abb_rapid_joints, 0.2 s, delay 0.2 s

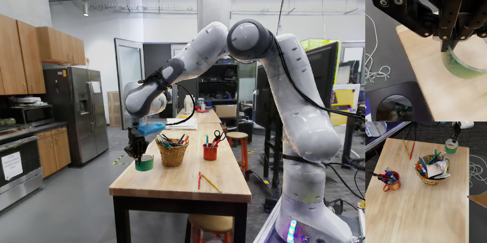R joints 20 17 -3 -111 2 129 6, 586 180 97, -1 0 -100, 16 -99 -1, 6. Camera -57 654 419, 62 -76 -18, -77 -63 -1
MoveAbsJ [19.5,17.2,-2.8,-111.1,1.9,129.4,6.4], vmax, fine, tool0;
g_MoveTo 5.5;

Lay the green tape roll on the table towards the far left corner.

MoveAbsJ [19.8,21.3,-2.6,-113.5,1.5,136.9,7.3], vmax, fine, tool0;
g_MoveTo 0.3;
